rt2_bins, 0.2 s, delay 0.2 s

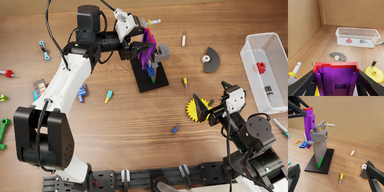R 218 -167 240, 93 34 -14, 35 -94 0, 95. L 393 11 280, 23 -94 -26, -97 -23 -2, 53. Camera -41 47 891, 37 -2 -93, -8 -100 -1

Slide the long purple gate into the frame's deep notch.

0 128 128 128 128 128 128 0 126 127 126 112 128 123 120
